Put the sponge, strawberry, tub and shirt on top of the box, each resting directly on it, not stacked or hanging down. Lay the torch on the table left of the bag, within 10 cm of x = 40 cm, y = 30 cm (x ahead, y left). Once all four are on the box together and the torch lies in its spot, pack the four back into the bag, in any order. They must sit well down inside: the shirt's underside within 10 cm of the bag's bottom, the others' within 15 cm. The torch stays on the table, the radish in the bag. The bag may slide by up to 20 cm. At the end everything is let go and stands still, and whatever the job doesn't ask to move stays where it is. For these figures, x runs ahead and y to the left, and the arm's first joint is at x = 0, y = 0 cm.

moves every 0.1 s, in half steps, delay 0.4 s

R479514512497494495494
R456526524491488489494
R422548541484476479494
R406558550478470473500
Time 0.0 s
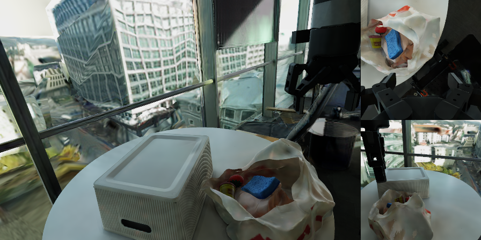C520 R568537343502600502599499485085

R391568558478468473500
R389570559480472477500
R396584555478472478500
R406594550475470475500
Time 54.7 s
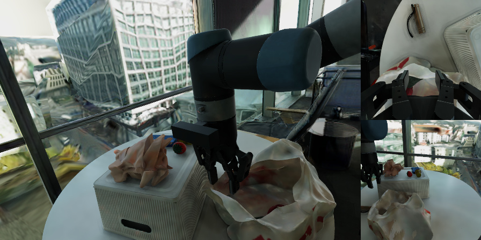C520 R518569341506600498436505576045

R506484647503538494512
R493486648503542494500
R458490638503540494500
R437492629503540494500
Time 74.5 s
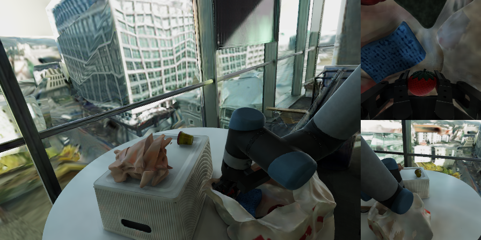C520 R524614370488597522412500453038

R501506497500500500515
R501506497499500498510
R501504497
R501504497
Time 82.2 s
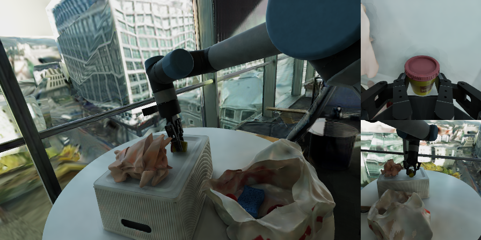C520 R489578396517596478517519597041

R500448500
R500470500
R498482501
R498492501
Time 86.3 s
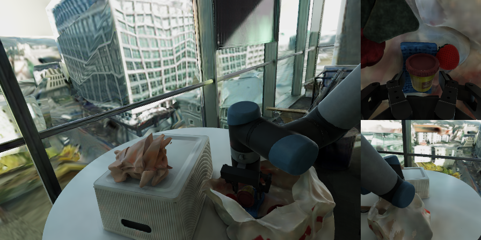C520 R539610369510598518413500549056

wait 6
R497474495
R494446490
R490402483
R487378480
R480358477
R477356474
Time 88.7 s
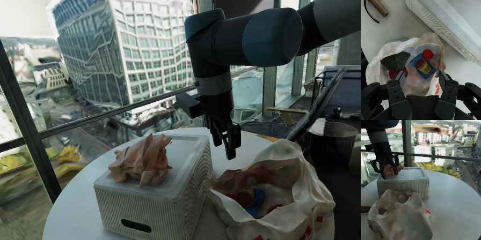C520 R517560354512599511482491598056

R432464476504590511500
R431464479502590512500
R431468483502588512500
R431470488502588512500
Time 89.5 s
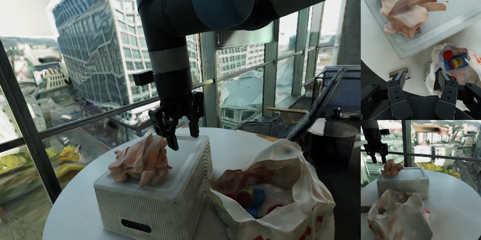C520 R492547347505600505582493556056

R360498544496580505500
R363504551496578505500
R379524549497572504500
R392540544497566504500
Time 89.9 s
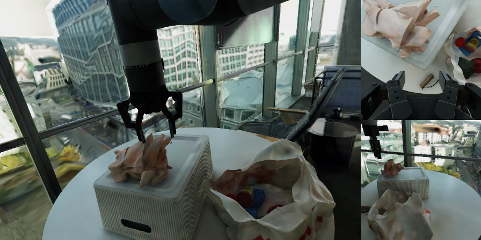C520 R473544350502600503600497505056

R434552525499540503500
R467552511498516501500
R494532501
R496514500
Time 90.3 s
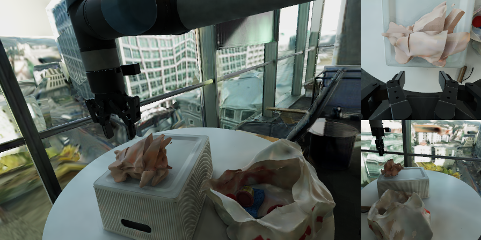C520 R451548359501600501591500459056

hold
hold
hold
R489520504
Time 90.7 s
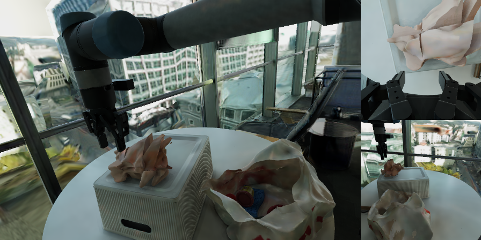C520 R447554361501600500588500452056

R476540511
R476566511
R486578508
R497570502
R498554501
R499540498
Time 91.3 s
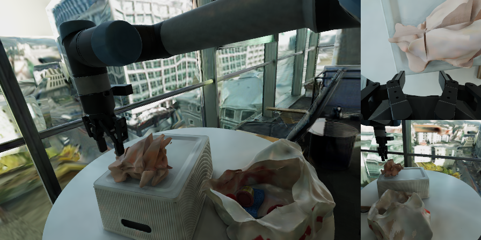C520 R444560362501600500588500453056

R499538498
R502524499
R502510499
R500502500500498500460
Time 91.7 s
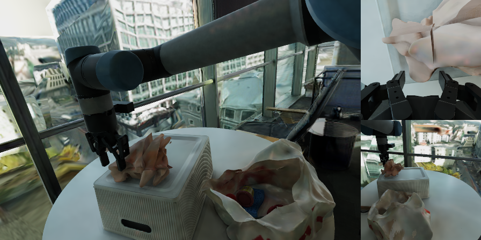C520 R443571362500600500588500453056

R500500500500500500460
R500500500500500500460
R500498500500500500460
R500498500500500500465
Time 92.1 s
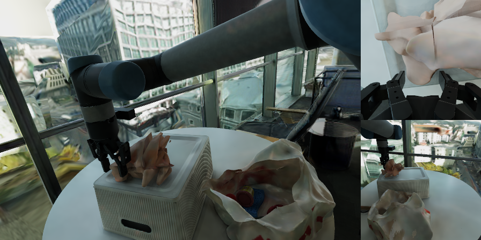C520 R443574362501600500588500453055

R500498500500500500466
R500498500500500500467
R500498500500500500467
hold
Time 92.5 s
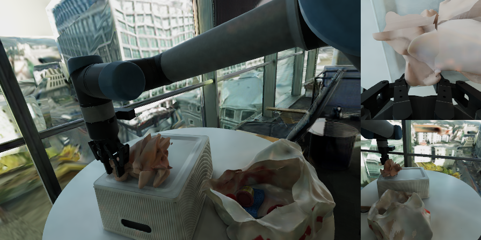C520 R443574362501600500588500453033

hold
hold
hold
R508476498
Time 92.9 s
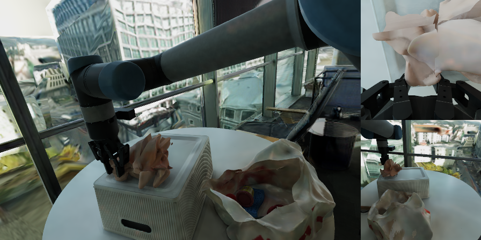C520 R443574362501600500588499453033

R515452494
R528422489
R536406487
R549388484
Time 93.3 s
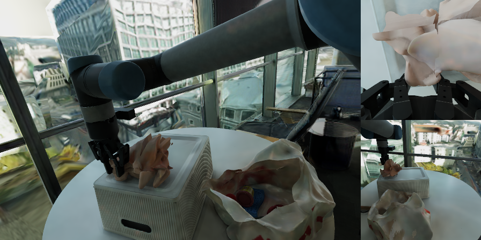C520 R443574362501600500588499453033

R555382483
R557386482
R555394483
R541420487
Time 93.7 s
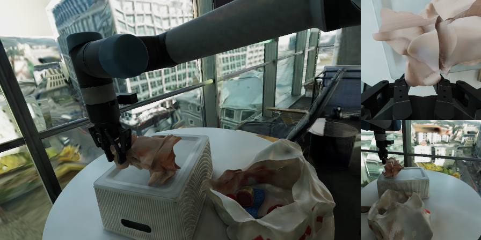C520 R449559360501600500588499453033

R531440490
R514470497
R507482501
R501494502
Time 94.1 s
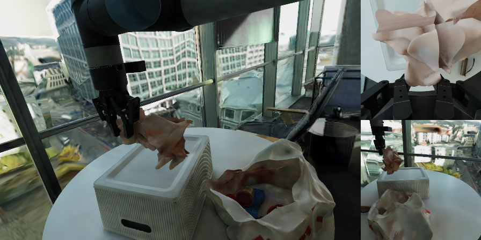C520 R459540356501600500588499453033

hold
hold
hold
hold
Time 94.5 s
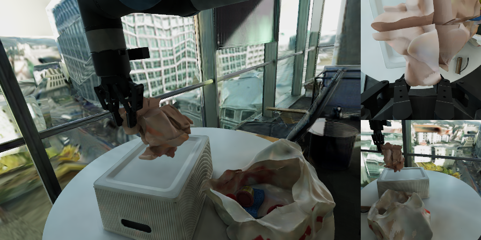C520 R460536356501600500588499453033

hold
hold
hold
hold
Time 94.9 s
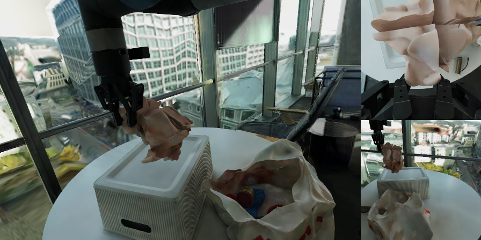C520 R461536356501600500588499453033

R528494501500514500490
R556488501500530500490
R600484504501554502490
R623484503501566502490
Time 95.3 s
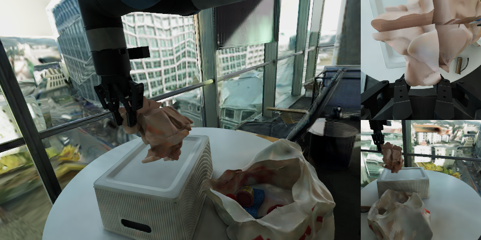C520 R461536356501600500588500453033

R643488503500572500490
R644492505500572500490
R647500505500572500490
R646504504500574500490
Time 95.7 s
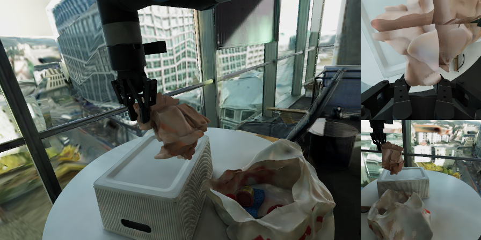C520 R476534357500600501571500430033

R623530503500556500490
R600554504500538500490
R558588506500518500490
R533604507500510500490
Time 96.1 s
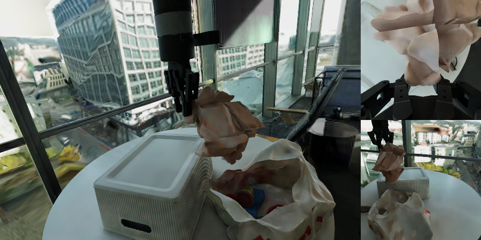C520 R503533357500600500533500406033

R508616507
R505618509
R500608509
R502600508
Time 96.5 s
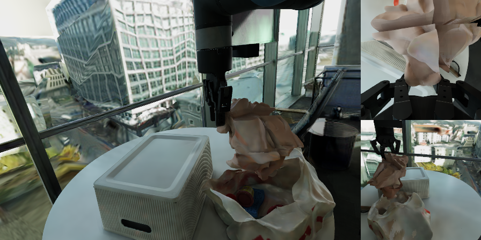C520 R516546358500600501516500401033

R503592505
R506592506
R507588505
R509586504
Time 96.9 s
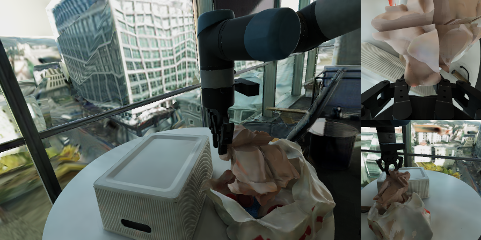C520 R517565360500600501515501401033

R511582503
R514580504
R514576501
R513572499
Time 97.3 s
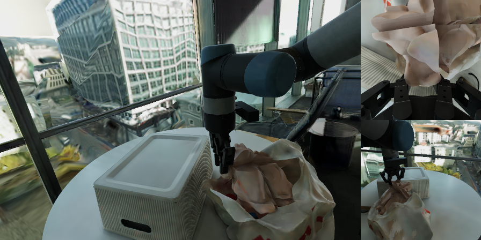C520 R518580361500600501515501401033

R511560499
R507550501
R504544500
R503542498
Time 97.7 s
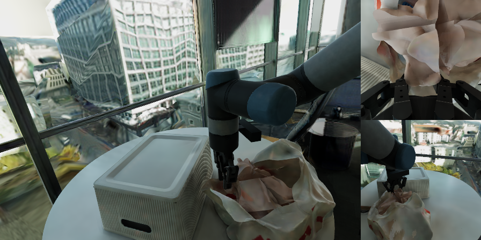C520 R520593361500600501515501401033

R503530496
R503518496
R501510497497500499524
R501508497497500499524
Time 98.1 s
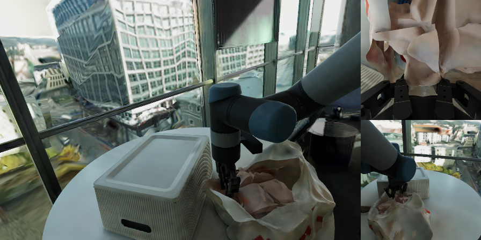C520 R521601362500600501515501401032

R501508497497500499524
R502508499497500499517
R502506499499500498506
hold
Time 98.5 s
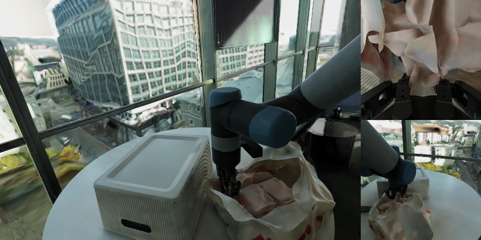C520 R521602362500600501515501401038

hold
hold
hold
hold
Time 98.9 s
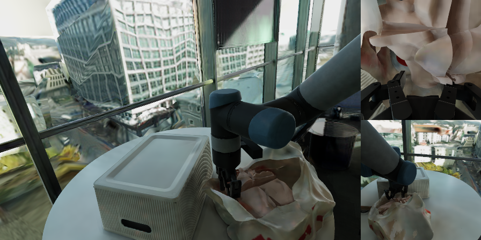C520 R521603361501600500515500401055

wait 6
R500470500
R500442500
R499398498
R499374498
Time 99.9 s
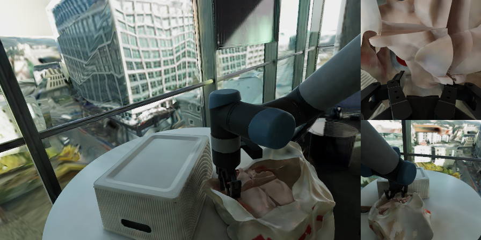C520 R521603361501600500515500401055

R498354492501500502530
R498350488501500502530
R497358481501500502528
R496366480501500502517
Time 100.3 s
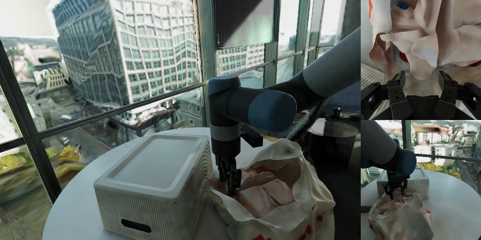C520 R521588361501600499515499401055

R497398481501500502505
R497424486
R499462494
R498480497
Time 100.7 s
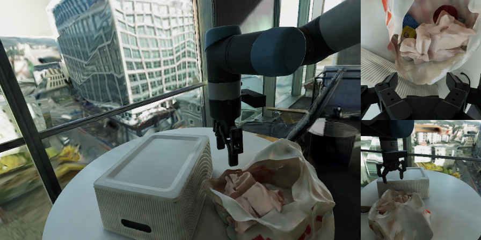C520 R521563358501600499515499401085

R499494498
R499494498
R500496500
R500496500
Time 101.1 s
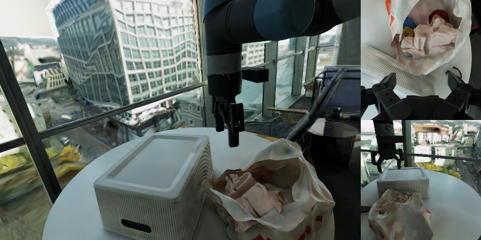C520 R521554357500600499515499401085

hold
hold
hold
hold
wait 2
